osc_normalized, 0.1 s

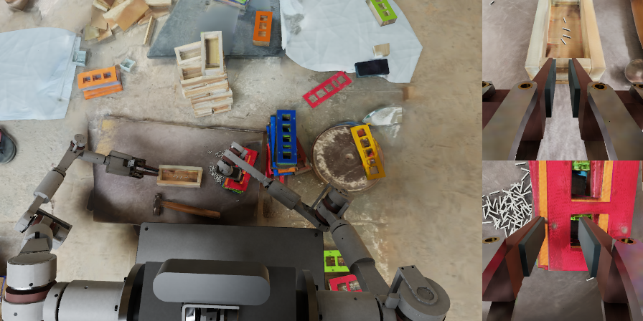R 479 17 63, 21 -5 -98, -24 -97 0, 32. L 490 341 46, -1 -80 -59, -100 1 0, 12. Camera 36 -44 1443, 35 2 -94, 4 -100 -1

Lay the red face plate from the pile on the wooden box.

[0.002, 0.004, -0.004, 0.000, 0.000, 0.000, 0.19, 0.000, 0.000, 0.000, 0.000, 0.000, 0.000, 0.68]
